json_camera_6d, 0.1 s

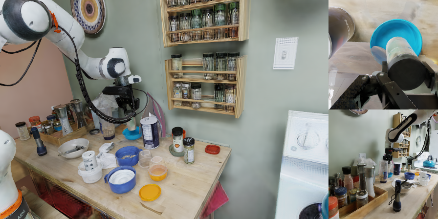R -182 25 1053, 12 90 41, -88 -10 46, 49. Camera 516, -8 -93 -35
{"arm": {"position": [-0.182, 0.025, 1.053], "rotation": [-0.453, 0.416, -0.788, -0.884, -0.095, 0.458], "gripper": 0.049}}

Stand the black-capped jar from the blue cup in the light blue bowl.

{"arm": {"position": [-0.178, 0.050, 1.063], "rotation": [-0.450, 0.428, -0.783, -0.885, -0.094, 0.457], "gripper": 0.010}}
